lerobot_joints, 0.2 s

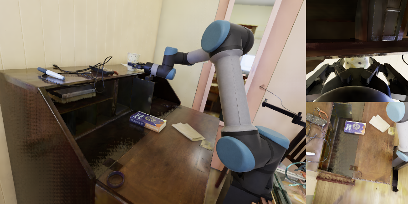R joints -218 -58 75 -21 44 3, 807 -230 301, 99 14 5, -14 99 0, 85. Camera 192 670 433, 39 -86 -33, -87 -46 16
{"j1.pos": -217.6, "j2.pos": -58.0, "j3.pos": 75.0, "j4.pos": -21.4, "j5.pos": 44.4, "j6.pos": 3.3, "grip.pos": 100}

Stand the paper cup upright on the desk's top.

{"j1.pos": -219.1, "j2.pos": -60.5, "j3.pos": 77.5, "j4.pos": -21.9, "j5.pos": 42.9, "j6.pos": 3.4, "grip.pos": 100}
